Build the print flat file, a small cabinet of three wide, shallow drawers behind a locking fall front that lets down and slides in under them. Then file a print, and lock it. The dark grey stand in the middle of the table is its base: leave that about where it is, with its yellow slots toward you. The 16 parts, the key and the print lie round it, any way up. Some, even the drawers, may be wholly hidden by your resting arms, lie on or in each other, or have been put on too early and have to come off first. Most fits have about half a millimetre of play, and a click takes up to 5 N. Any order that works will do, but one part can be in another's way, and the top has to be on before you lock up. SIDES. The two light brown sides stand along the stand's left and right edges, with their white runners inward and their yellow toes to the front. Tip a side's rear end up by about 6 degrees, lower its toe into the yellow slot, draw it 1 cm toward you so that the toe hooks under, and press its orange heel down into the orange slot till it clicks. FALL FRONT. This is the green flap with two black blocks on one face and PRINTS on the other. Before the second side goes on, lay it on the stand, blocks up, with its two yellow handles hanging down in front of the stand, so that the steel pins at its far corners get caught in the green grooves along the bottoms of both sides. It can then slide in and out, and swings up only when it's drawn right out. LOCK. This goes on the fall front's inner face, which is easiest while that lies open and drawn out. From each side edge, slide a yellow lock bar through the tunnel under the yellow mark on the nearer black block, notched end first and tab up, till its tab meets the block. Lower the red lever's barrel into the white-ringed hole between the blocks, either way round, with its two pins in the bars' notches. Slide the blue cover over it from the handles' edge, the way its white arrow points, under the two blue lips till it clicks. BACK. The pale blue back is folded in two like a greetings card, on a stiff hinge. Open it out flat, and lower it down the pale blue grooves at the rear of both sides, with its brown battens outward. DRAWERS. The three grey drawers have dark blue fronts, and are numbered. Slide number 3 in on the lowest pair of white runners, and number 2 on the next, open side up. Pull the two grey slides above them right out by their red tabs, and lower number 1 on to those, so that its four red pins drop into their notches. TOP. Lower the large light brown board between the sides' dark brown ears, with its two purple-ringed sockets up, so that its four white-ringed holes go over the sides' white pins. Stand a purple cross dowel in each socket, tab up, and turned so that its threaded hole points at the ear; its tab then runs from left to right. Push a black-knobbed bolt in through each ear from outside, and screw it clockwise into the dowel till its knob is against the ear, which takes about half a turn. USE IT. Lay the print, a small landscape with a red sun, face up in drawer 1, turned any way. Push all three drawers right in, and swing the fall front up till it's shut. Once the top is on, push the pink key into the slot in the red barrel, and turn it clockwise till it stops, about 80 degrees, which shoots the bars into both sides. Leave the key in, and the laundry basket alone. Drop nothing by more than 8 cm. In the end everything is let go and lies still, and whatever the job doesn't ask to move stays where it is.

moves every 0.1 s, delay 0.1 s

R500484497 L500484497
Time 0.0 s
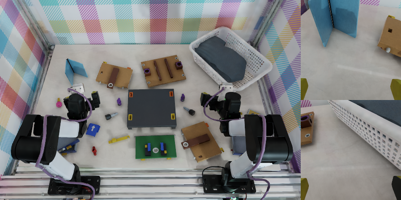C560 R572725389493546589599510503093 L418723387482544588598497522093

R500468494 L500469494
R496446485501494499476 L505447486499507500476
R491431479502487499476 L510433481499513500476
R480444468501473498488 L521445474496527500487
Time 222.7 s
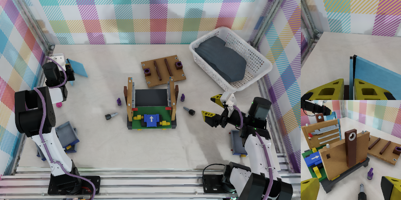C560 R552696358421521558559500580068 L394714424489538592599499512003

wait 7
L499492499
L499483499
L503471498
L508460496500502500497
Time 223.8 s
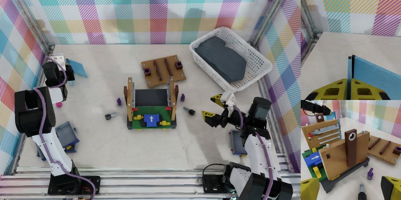C560 R552696358421521558559500580068 L394714424489539591599499512004

L523446488502504501497
L538433483506507502497
L553424479508510502497
L558429473507511502497
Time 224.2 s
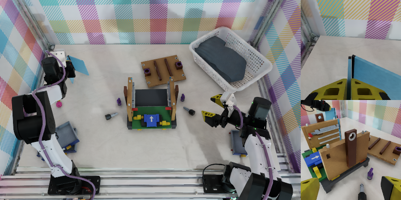C560 R552696358421521558559500580068 L404699422495536593600499506004

L557440469504510502497
L554449467502509502497
L553453466502509502497
L551452466502508502497
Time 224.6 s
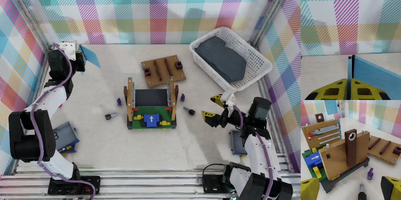C560 R552696358421521558559500580068 L424681415509530595600500491004

L551452466503507503497
L552449466505507503497
L556452466507508503497
L557455465508508503497
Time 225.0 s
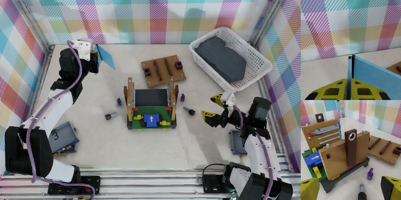C560 R552696358421521558559500580068 L445671406521529593597502477004

R488492504501504499460 L558464465509508503497
R477485508501508498460 L558471465509508502497
R461473513502513496473 L557475465510507502497
R457466519502519496492 L557478466511507502497
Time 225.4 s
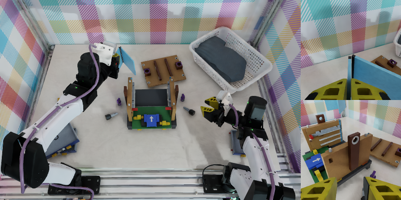C560 R544692357422523558559498581026 L470667396536527589592504462004

R457462527502526496500 L550478469512506501497
R461454535503531496500 L544479473513505500497
R465451539504535496500 L530481482511502500497
R468455540503536496500 L523486487510500500497
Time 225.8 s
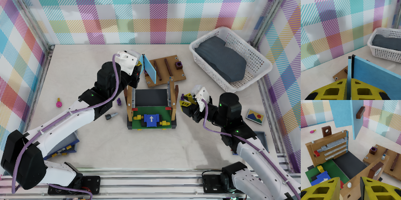C560 R522680360429527565566492575022 L490663386547522586586508450004

R475466538502535496500 L509490496508498500497
R481473535501532496500 L500489500507496499497
R493480532503525499500 L494487502506496499497
R499487532503519501500 L493487502506496499497
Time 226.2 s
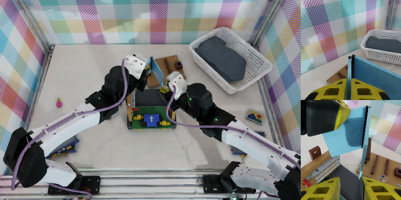C560 R509674369447532579580487559022 L493664384548521585586510450004

R504493522503513502500 L493488501506496499497
R503489514504509503500 L494488501506497499497
R503481509505506505500 L495490500505497499497
R502479508506505505500 L496493499503498499497
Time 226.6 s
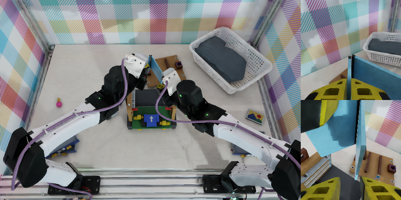C560 R510677372454535582583485553022 L493662385546517587587511452004

R501479507506504506500 L497496498
R501480507505504505500 L498496497
R501481506505503505500 L499496497
R500485505504502504500 L499495497
